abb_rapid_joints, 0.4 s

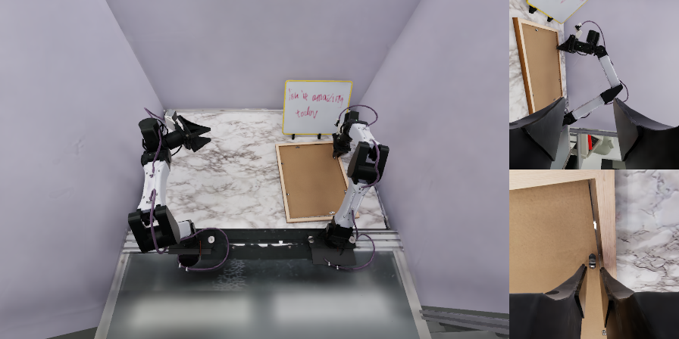R joints -12 123 98 -49 -2 -9, 431 -397 39, 26 -1 -97, -5 -100 0, 18. L joints 14 71 58 -1 66 -73, 328 214 326, 61 -78 -12, 2 -13 99, 59. Camera -187 38 959, 49 -1 -87, 0 -100 1
T_ROB_R: MoveAbsJ [-11.9,123.5,97.7,-49.3,-2.3,-9.5], vmax, fine, tool0;
T_ROB_R: g_MoveTo 17.7;
T_ROB_L: MoveAbsJ [13.8,71.4,57.9,-0.7,65.6,-73.2], vmax, fine, tool0;
T_ROB_L: g_MoveTo 59.3;

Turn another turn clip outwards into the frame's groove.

T_ROB_R: MoveAbsJ [-11.6,123.9,96.4,-47.4,-2.6,-9.9], vmax, fine, tool0;
T_ROB_R: g_MoveTo 16.5;
T_ROB_L: g_MoveTo 60.1;
